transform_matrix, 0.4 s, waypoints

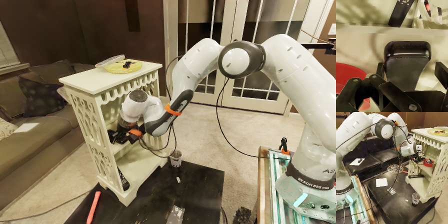R 805 78 408, 54 -5 -84, 9 100 0, 78. Camera 254 561 963, 39 -76 -51, -90 -44 -3
matrix: -0.837 0.089 0.540 0.805 0.076 0.996 -0.046 0.078 -0.542 0.003 -0.841 0.408; gripper: 0.078

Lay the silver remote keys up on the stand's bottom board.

matrix: -0.799 0.200 0.568 0.703 0.183 0.979 -0.087 0.081 -0.573 0.035 -0.819 0.509; gripper: 0.079
